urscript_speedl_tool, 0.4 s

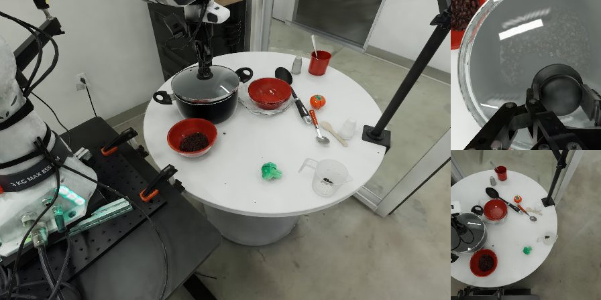R -90 432 745, -3 100 -6, -36 4 93, 47. Camera 594, -3 75 66, 100 4 0

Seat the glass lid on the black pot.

speedl(in_tool([0.003, -0.003, 0.010, -0.06, -0.08, 0.00]), a=5)
rq_move(237)
